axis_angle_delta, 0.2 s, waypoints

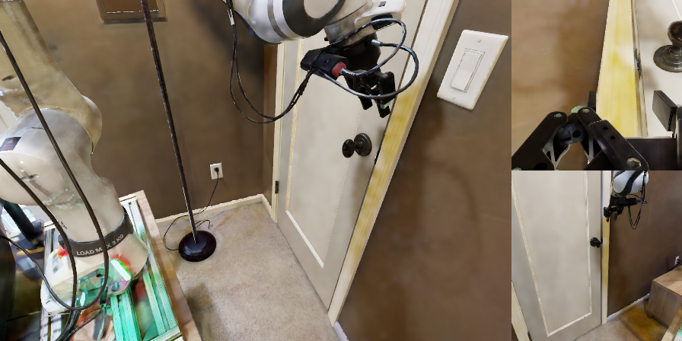R 604 -162 1050, 42 -23 -88, 27 95 -12, 58. Camera 98 -499 1285, 40 70 -59, 86 -51 -1

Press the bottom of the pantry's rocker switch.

position: -0.7 -5.2 4.7; rotation: 0.53 -0.83 -0.16 5.7; gripper: 5.8
